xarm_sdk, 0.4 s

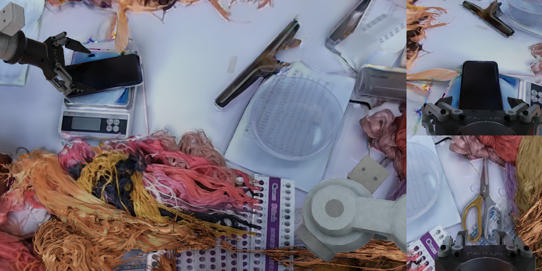R 374 -184 77, 28 -20 -94, -59 -80 0, 49. L 620 344 61, 24 -64 -73, -94 -35 0, 100. Camera 116 27 942, 40 6 -91, 14 -99 0
right.set_servo_cartesian([374.3, -184.4, 76.9, -179.9, -20.3, -36.5])
right.set_gripper_position(414)
left.set_servo_cartesian([619.8, 344.1, 60.5, 180.0, -42.9, -69.4])
left.set_gripper_position(839)

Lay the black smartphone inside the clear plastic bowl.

right.set_servo_cartesian([369.5, -188.7, 71.2, -180.2, -19.8, -39.3])
right.set_gripper_position(405)
left.set_servo_cartesian([615.5, 350.5, 64.0, 179.8, -42.4, -69.5])
left.set_gripper_position(850)
